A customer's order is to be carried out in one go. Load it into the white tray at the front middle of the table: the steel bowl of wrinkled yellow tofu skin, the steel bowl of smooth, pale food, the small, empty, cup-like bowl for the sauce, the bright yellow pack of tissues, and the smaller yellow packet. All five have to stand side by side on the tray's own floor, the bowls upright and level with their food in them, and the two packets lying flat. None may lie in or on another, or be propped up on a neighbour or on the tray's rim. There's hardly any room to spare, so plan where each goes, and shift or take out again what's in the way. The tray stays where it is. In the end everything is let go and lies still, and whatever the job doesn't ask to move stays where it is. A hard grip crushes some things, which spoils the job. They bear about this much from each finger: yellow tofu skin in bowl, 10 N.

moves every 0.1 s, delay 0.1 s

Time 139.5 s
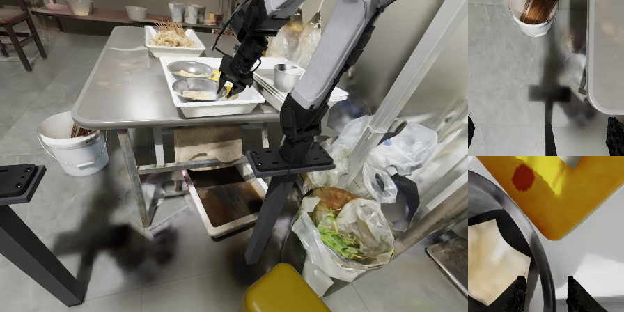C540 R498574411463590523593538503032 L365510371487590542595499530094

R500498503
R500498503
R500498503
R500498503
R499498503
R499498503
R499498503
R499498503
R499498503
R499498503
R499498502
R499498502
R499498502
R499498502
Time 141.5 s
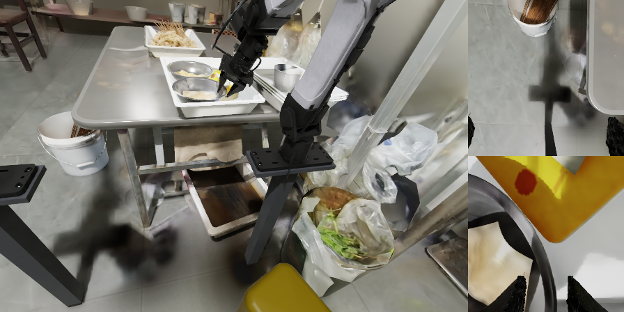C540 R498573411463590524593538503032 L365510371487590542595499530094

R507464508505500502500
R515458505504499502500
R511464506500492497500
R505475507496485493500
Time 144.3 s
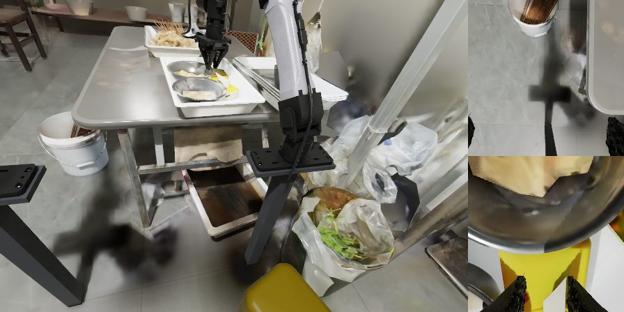C540 R487566444496600501569502572032 L365510371487590542595499530094

R504512489496498494500
R504512489496499494500
R504512489496499495500
R504510490496499495500
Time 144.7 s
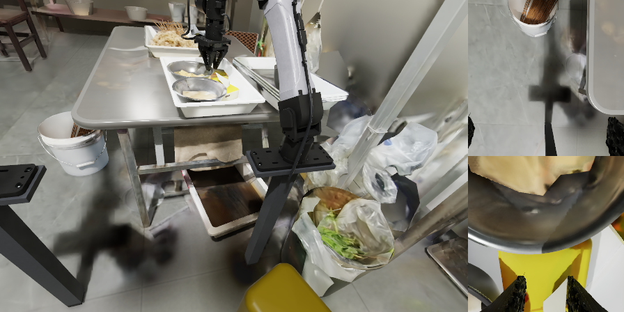C540 R487567443498600501568501573032 L365510371487590542595499530094

R504507493497500497500
R503503497
R502500499
hold
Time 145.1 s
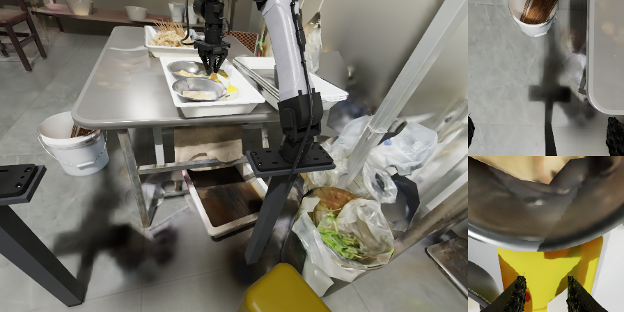C540 R488570441501600498568501574032 L365510371487590542595499530094

hold
hold
R500499500500501500540
R500499500500501500540
R500499500500500500540
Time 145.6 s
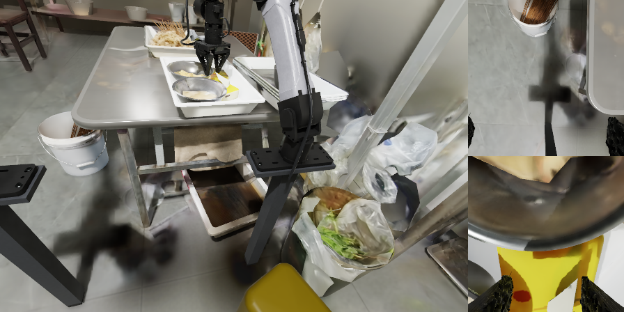C540 R488570441502600498568501574051 L365510371487590542595499530094

R500499501500500500523
R500499501500500500514
hold
hold
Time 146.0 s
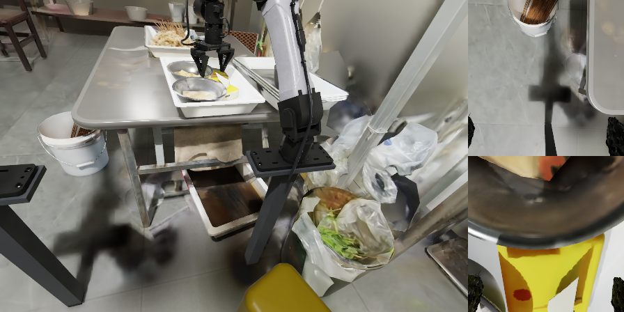C540 R488570441502600497568501574094 L365510371487590542595499530094

R499499502
R499499502
R499499502
R499499502
R498502503
R498506504
R498506504
R497507505
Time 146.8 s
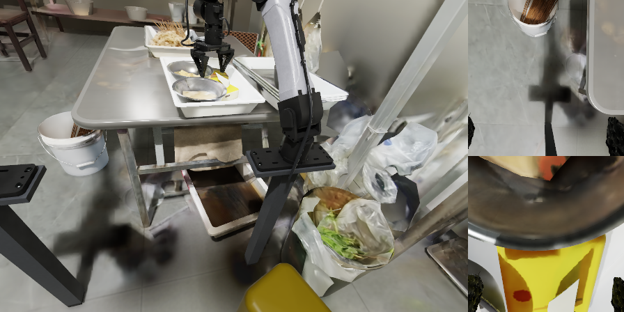C540 R488571441502600496568501574094 L365510371487590542595499530094

R496507506
R496507507
R495508508
R495508510503501502500
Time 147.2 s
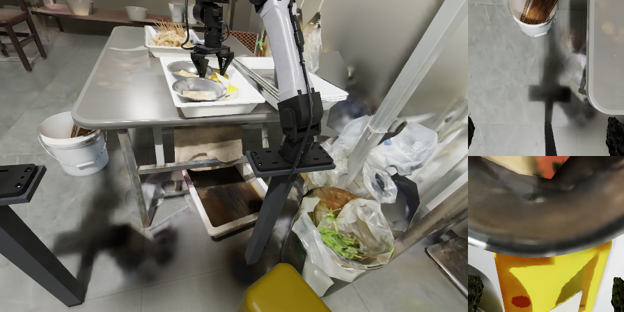C540 R488573440504600495568502574094 L365510371487590542595499530094

R494506510503501502500
R494504510503500502500
R494501510504500503500
R494500509504500503500
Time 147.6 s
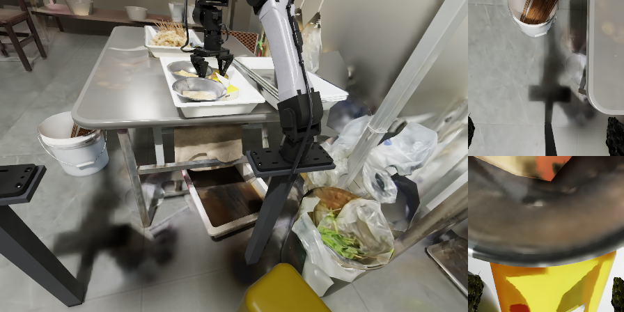C540 R488575441504600493568502574094 L365510371487590542595499530094

R495500508504500503500
R494499508504500503500
R495500507503500502500
R497499504
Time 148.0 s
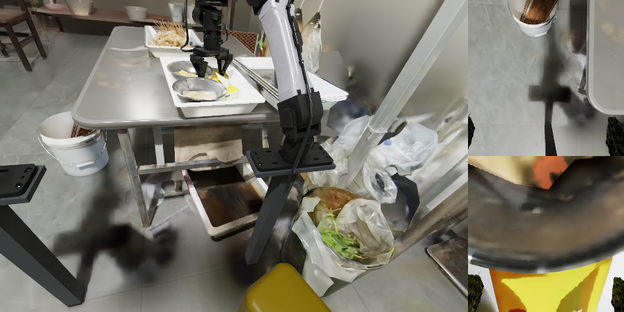C540 R487575442503600495568501574094 L365510371487590542595499530094

R498499503
R499499502
hold
hold
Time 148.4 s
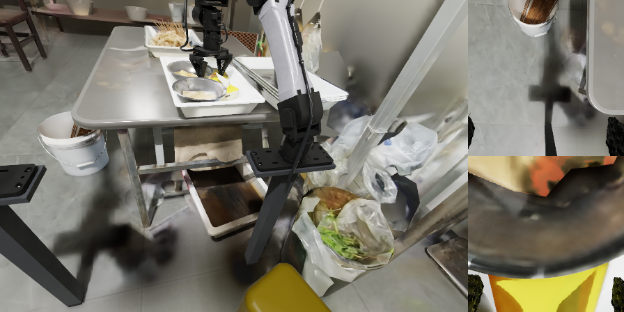C540 R487575443502600497568501574094 L365510371487590542595499530094

hold
R499502500
R499505501
R499508501
R499510500
R499512499500501500500
R500512498
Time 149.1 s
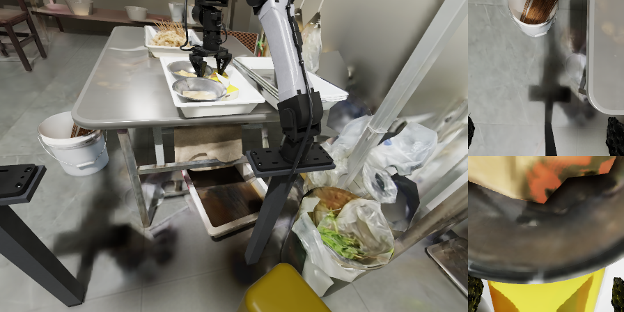C540 R486575444501600498568500574094 L365510371487590542595499530094

R502511496
R503510495497501499500
R503509494497501499500
R503509494497501498500
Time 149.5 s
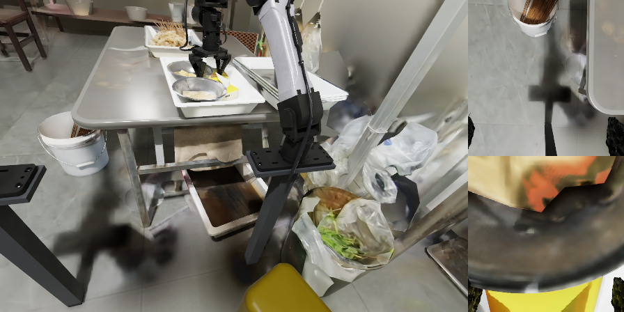C540 R485576445500600500568500574094 L365510371487590542595499530094

R503509493497501498500
R503509494497501498500
R503507495
R501504497
R501501498
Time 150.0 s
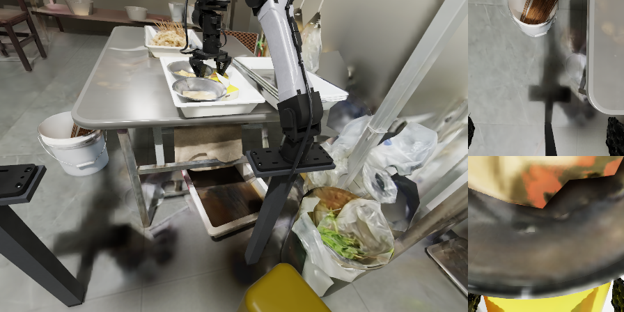C540 R486578444502600498568501573094 L365510371487590542595499530094

hold
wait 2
R500500499500500500495
R500500499500500500495
R500500499500500500494
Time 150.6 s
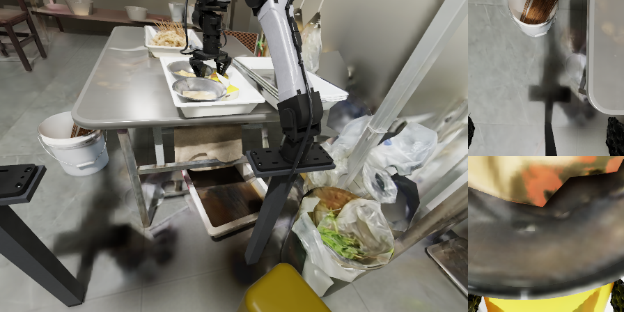C540 R486578443502600497568501573093 L365510371487590542595499530094

R500499499500500500494
R500499500500500500494
R500499500500500500494
R500499500500500500494
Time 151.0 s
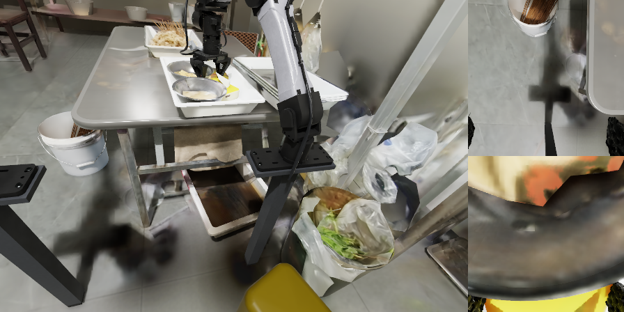C540 R486578443502600497568501573085 L365510371487590542595499530094

R500499500500500500494
R500499500500500500495
R499499500500499500507
R499493501501500501500
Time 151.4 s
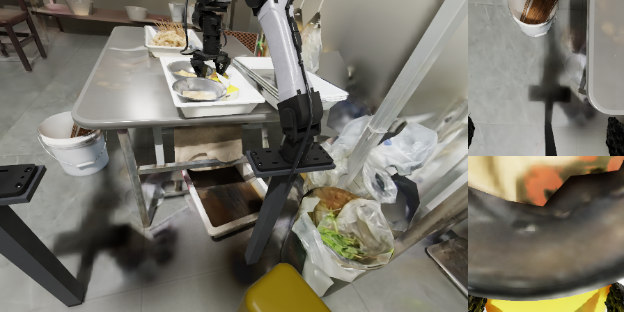C540 R486578443502600497568501573084 L365510371487590542595499530094

R498487502503500502500
R498485503503500502500
R498483503504500502500
R499483503504500502500
R499484503503500502500
R499487502503500502500
R499489502502500501500
R500492501
R500493501
R500492501
R500492501
R500492501
R500492501
R500492501
R500493501
R499493502
R499493502
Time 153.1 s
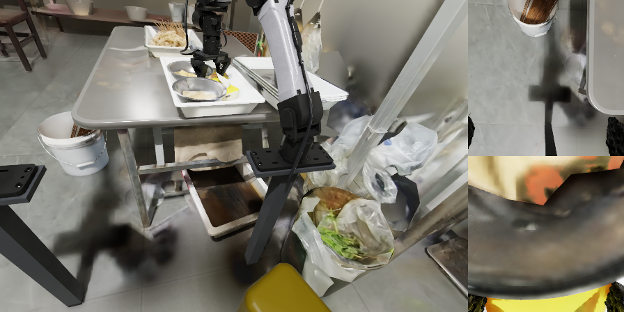C540 R487578443502600497568501573084 L365510371487590542595499530094

R499493502
R499493502
R499493502
R499494502
R499496502
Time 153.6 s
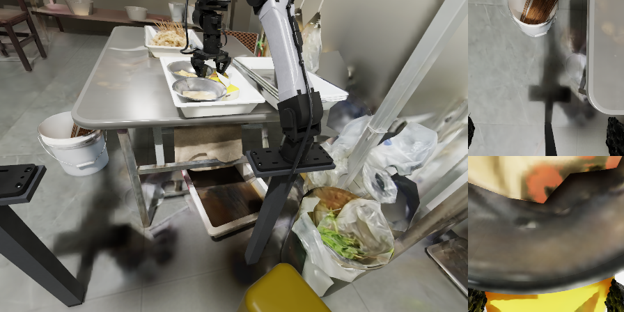C540 R486577443501600498568500573084 L365510371487590542595499530094

R499499502
R500500501
R500500501
R500500501500500500514
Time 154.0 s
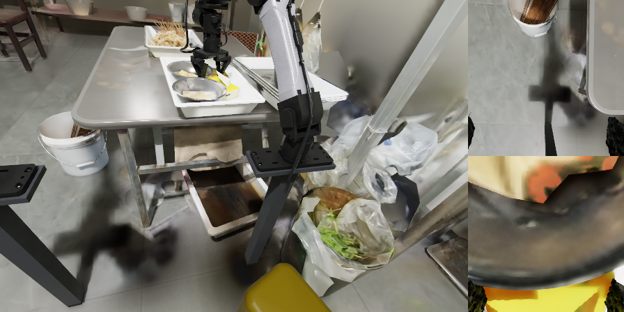C540 R486577443501600498568500573084 L365510371487590542595499530094

R499500501500500500511
R499500501500500500507
R500500501
hold
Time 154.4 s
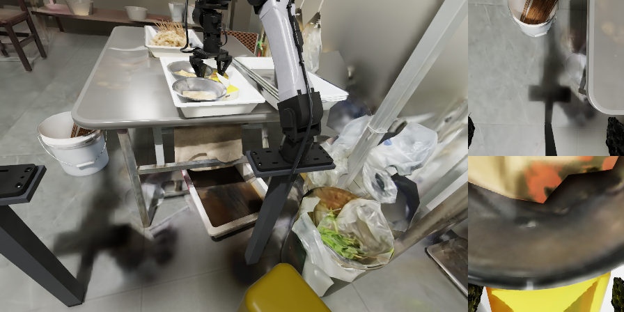C540 R486577443501600498568500573094 L365510371487590542595499530094

hold
R498489503502500501500
R497478505505500503500
R497470505506500504500
R499466503507500505500
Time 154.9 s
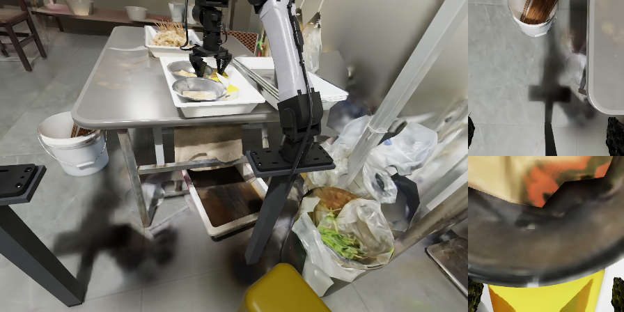C540 R486575444500600500568500573094 L365510371487590542595499530094

R499462502508500505500
R500462500509500505500
R501479499505500503500
R502497497501500500500
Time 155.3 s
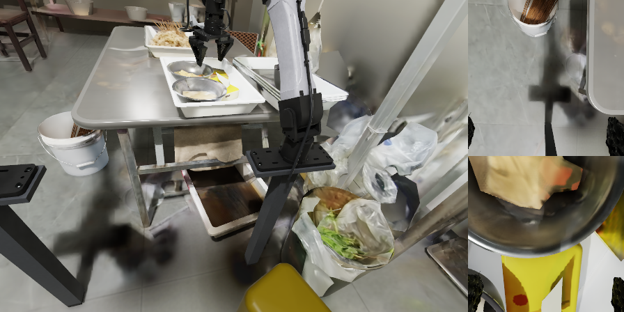C540 R485561446493599511569497573094 L365510371487590542595499530094

R503514496497500498500
R503522495495500497500
R504524495494500496500
R503527495493500496500
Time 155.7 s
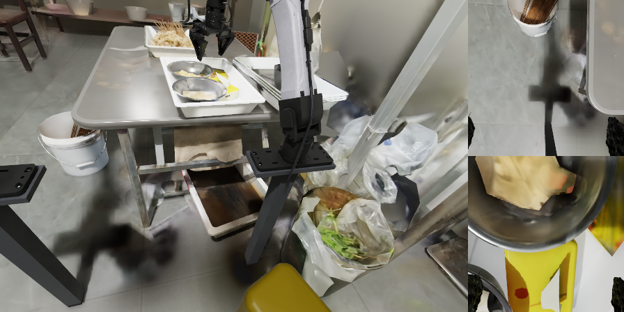C540 R485558446492599514569496573094 L365510371487590542595499530094

R503526495494500496500
R503526496494500496500
R503526496494500496500
R503526496494500496500
R503526496494500496500
R503526496494500496500
R503523496494500497500
R502515497496500498500
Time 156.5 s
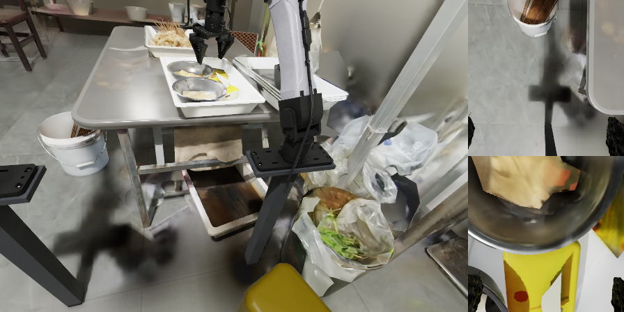C540 R485562445494599510569497573094 L365510371487590542595499530094

R501505499
hold
hold
hold
R501482501504500503460
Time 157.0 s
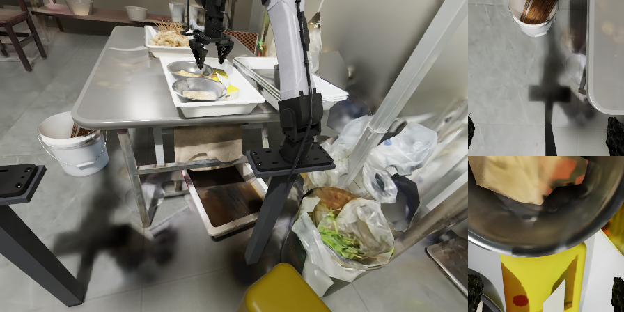C540 R485565445495600508569498573094 L365510371487590542595499530094

R502465501508500505460
R512463501509501504460
R521460502511502504481
R533463504511504503490
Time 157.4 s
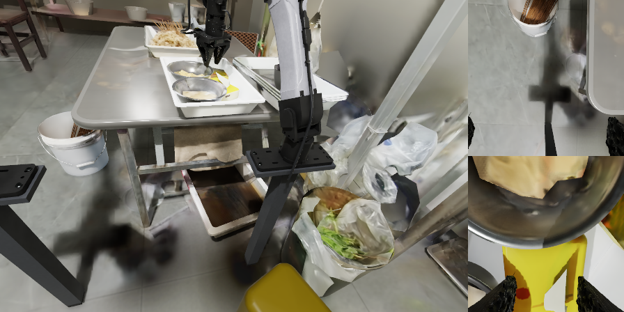C540 R487562443495599509569497573041 L365510371487590542595499530094

R542468507511505502500
R539473509511503501500
R538473509511502501500
R538472509512501500500
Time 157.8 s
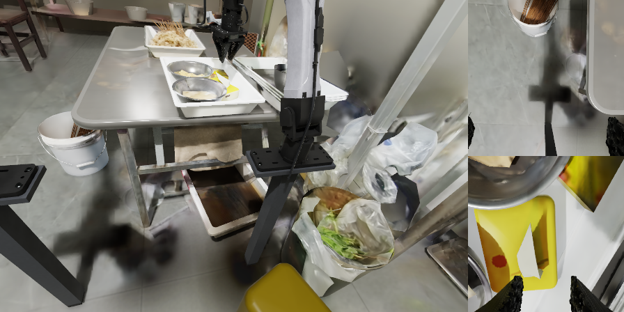C540 R499557443495599513574495567036 L365510371487590542595499530094

R539472509512502500500
R542472509512502500500
R542472509513502500500
R541473508512501499500
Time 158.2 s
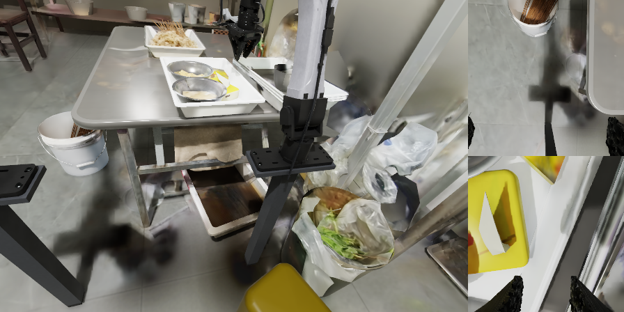C540 R511554443497599517577492563036 L365510371487590542595499530094

R542474508512501499500
R542475509512501498500
R542477508512501498500
R542478509512501498500
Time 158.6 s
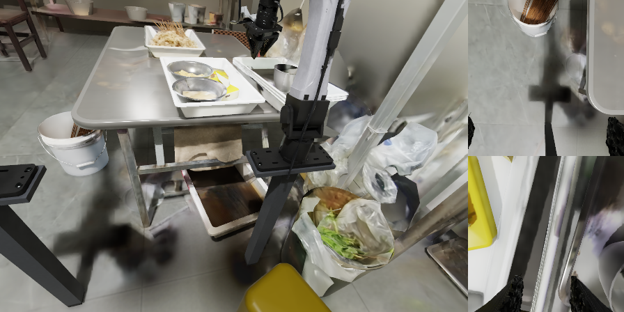C540 R526551444499598522580488558036 L365510371487590542595499530094

R540479509513501498500
R533480510512500498500
R527484510511499498500
R522487512511499498500
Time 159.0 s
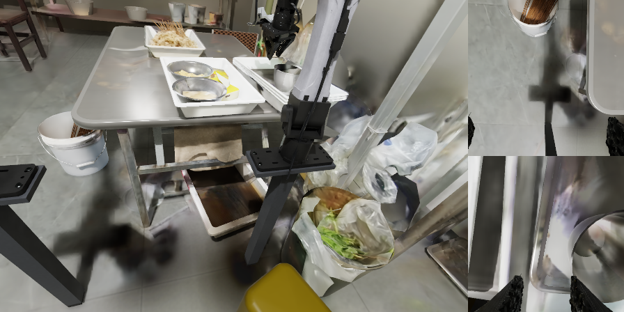C540 R538550444501597526583485554036 L365510371487590542595499530094

R517489510510499498500
R511491510509498499500
R505491510508498499500
R503492510507498499500
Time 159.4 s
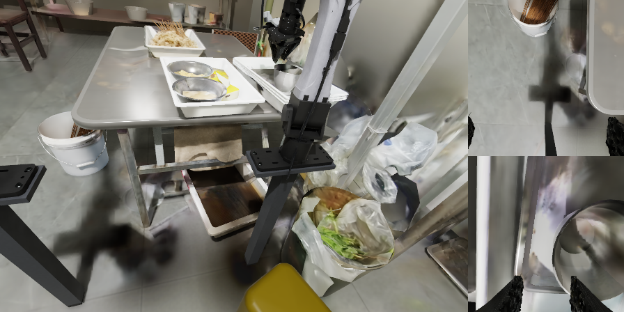C540 R543552445503596527583483553036 L365510371487590542595499530094

R503493509506498499500
R503496509505498499500
R503499508504499499500
R504501508503499499500
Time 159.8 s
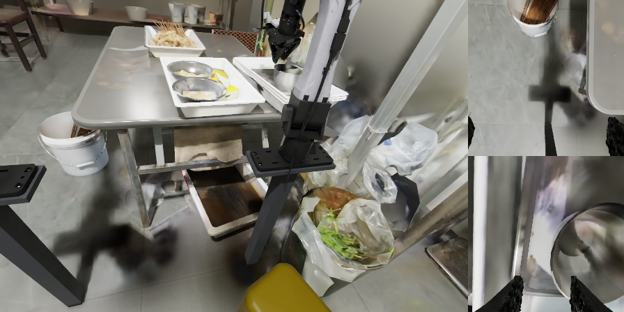C540 R543553446503596528583482553036 L365510371487590542595499530094

R504501508503499499500
R504501508503499499500
R504499507503499499500
R503498507503499499500
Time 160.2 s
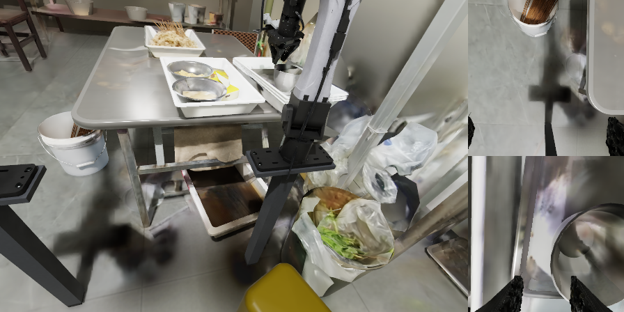C540 R544554446503596528583482553036 L365510371487590542595499530094

R503498507503499499500
R504498507503499499500
R503498506503499499500
R502498505
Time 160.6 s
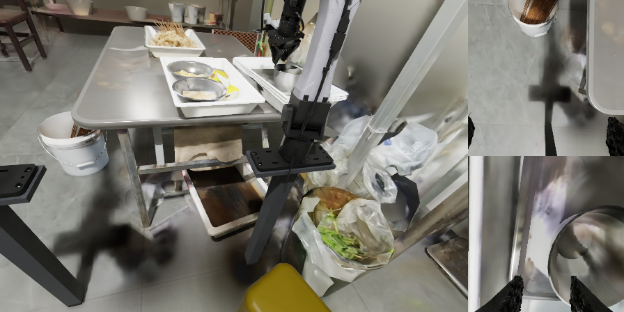C540 R544554447503596529583482553036 L365510371487590542595499530094

R501499503
hold
hold
hold
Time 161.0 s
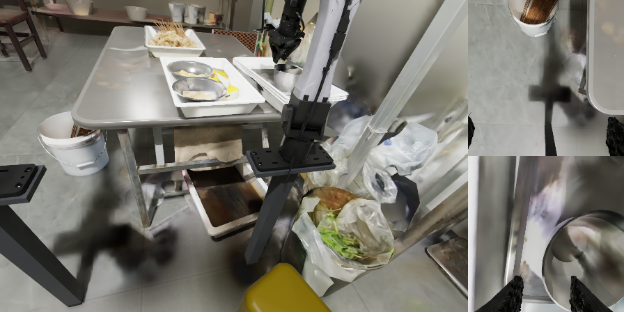C540 R544553448503595531582480553036 L365510371487590542595499530094

hold
R501510501
R502518503
R503521504
R503519506
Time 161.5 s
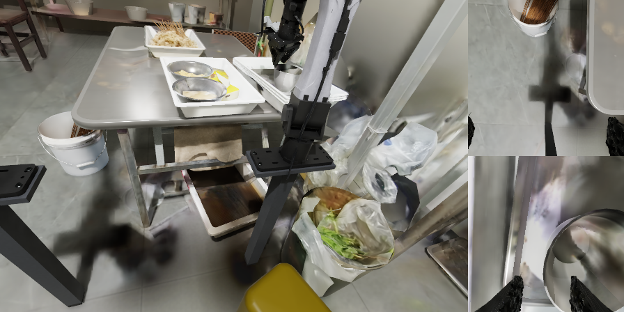C540 R545557448503595530582480553036 L365510371487590542595499530094

R502514508
R501511508
R501508506
R501507505
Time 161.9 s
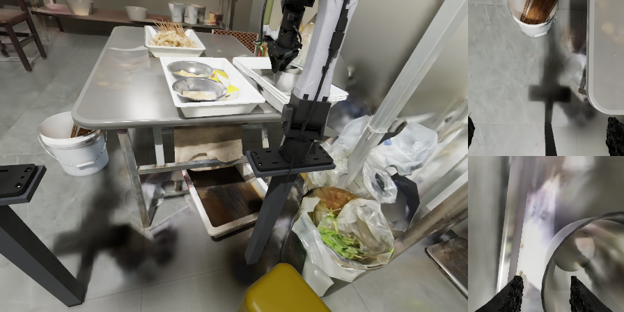C540 R546562449504595530582480553036 L365510371487590542595499530094

R500507504
R500508503
R500509503
R500508503
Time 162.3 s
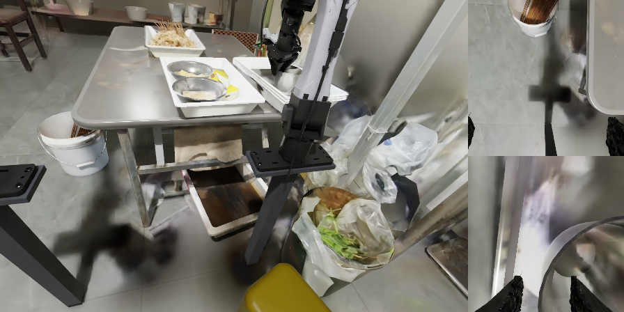C540 R546564450504595530582480553036 L365510371487590542595499530094

R499505503
R499502502
hold
hold
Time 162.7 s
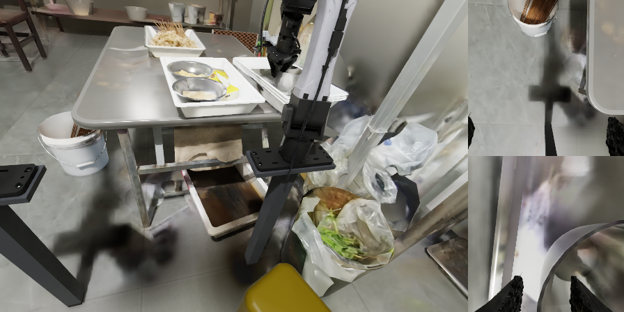C540 R546566450504595531582479553036 L365510371487590542595499530094

hold
hold
R499501500500500501465
R499500500500500501465
R499501500500500501486
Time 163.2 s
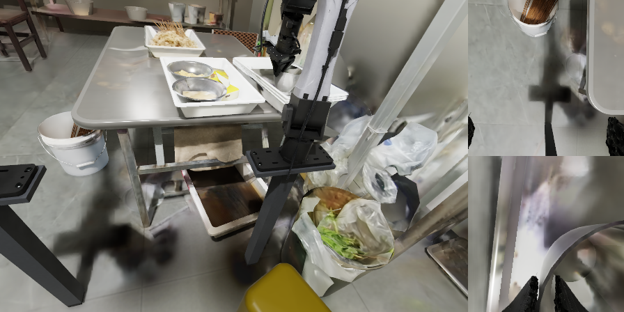C540 R546566451504595531582479553010 L365510371487590542595499530094

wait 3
R500482505505500500496
R500465510510500500496
R499454508510499500496
R498443506509497500496
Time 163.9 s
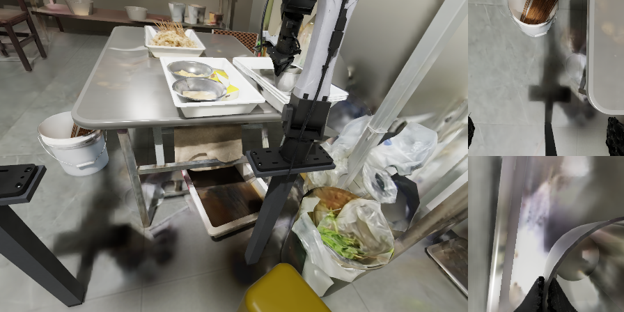C540 R546566451504595531582479553006 L365510371487590542595499530094

R490430496509494500496
R482424484508490500496
R473435470505488500496
R467448463503487500496
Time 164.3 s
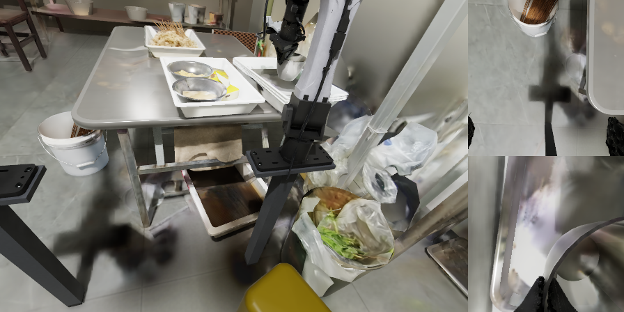C540 R546554450503594535580476555006 L365510371487590542595499530094

R464462462501487501496
R466472461500488501496
R468480458499489501496
R469485456499490500496
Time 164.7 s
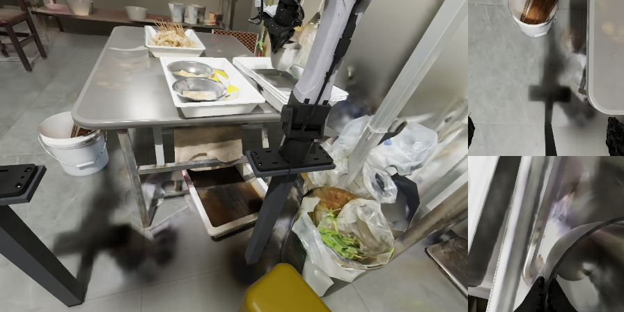C540 R536545440499593536573476564006 L365510371487590542595499530094

R468487456500490500496
R469487457500491500496
R471488460501493501496
R472490460501494501496
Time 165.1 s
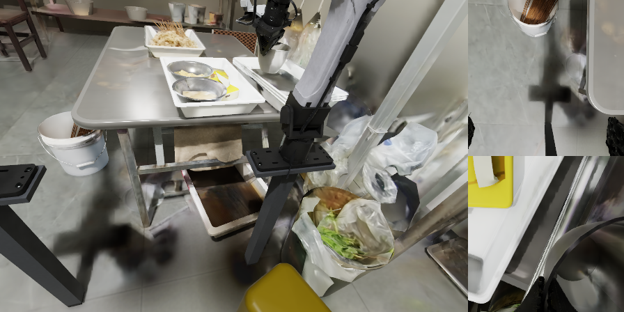C540 R525545428495594532564478574006 L365510371487590542595499530094

R473492460502494500496
R475492461502495500496
R477495463502496500496
R480497467503497500496
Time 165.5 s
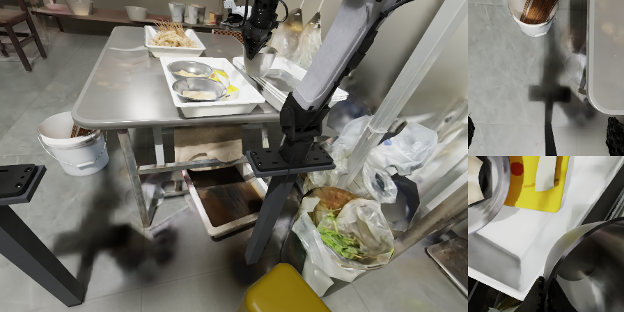C540 R515546417490595530555480581006 L365510371487590542595499530094

R483498470503498499496
R490494480504500500496
R493494486504501500496
R496495489505501501496
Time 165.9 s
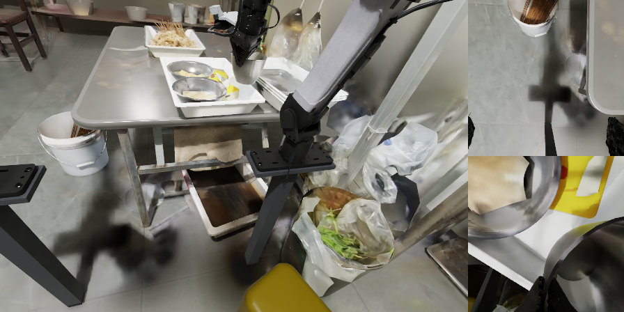C540 R508549408489596527549481585006 L365510371487590542595499530094

R495497489505500501496
R494495492506500501496
R494493498507501502496
R495493502507501502496
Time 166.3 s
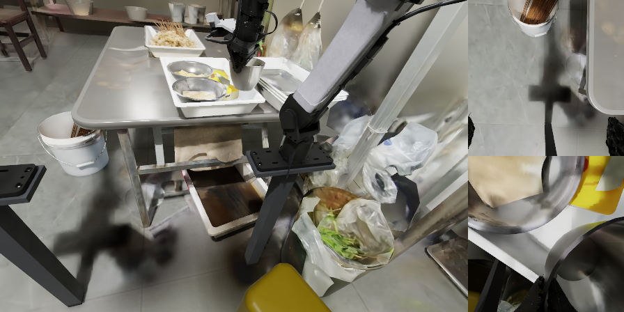C540 R507552404491596525547482586006 L365510371487590542595499530094

R497494503506501502496
R497495503506501502496
R496496503505500501496
R496495503505500501496
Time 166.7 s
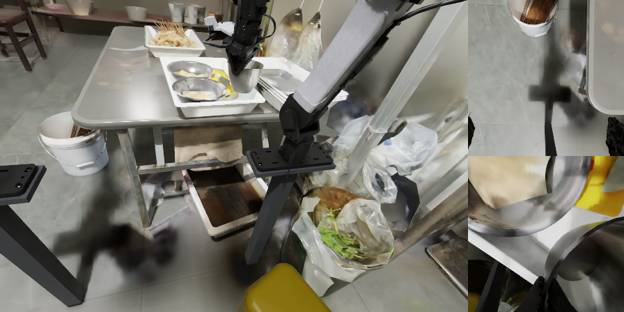C540 R507554403491596525547482587006 L365510371487590542595499530094

R496492503506501502496
R497492504506501501496
R497492503505501501496
R498490504505501501496
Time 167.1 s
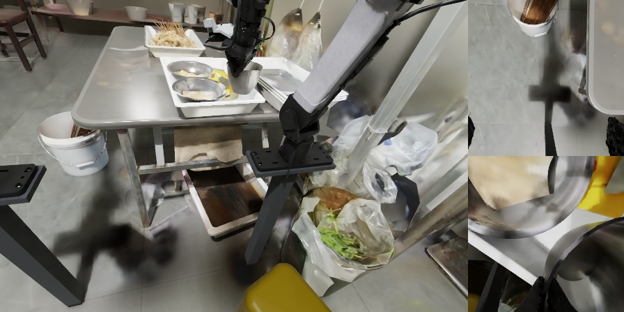C540 R506555403490596525546482587006 L365510371487590542595499530094

R498490504505501501496
R498491504505501502496
R498491503504501502496
R498492503504501502496
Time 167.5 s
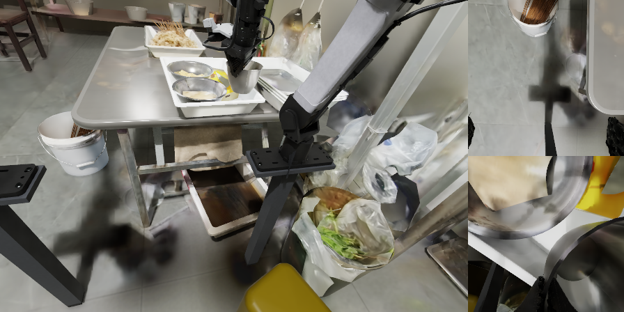C540 R506555403491596526546481587006 L365510371487590542595499530094

R499494502
R499496502
R499497501
R499498501
